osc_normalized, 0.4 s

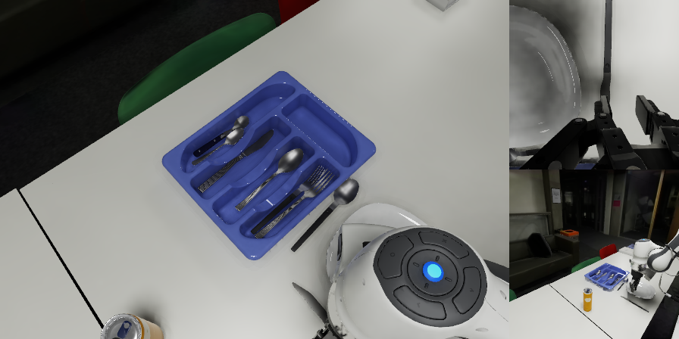R 428 126 117, 0 -1 -100, 0 100 -1, 30. Camera 463 258 728, 34 -29 -89, -66 -76 0

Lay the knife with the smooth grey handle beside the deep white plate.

done
